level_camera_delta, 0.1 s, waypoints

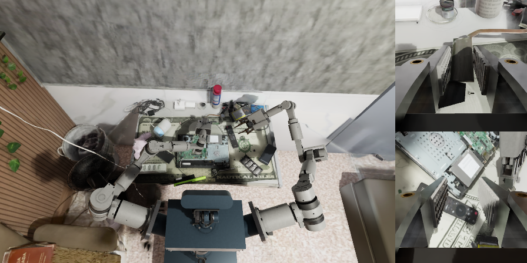R 262 1177 708, -65 76 -1, -53 -44 73, 33. L 61 1291 851, 10 58 81, 99 0 -12, 25. Camera 1341, 0 86 51, 100 -1 0

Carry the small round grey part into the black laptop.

R500500500499501500502 L501490501501500500495
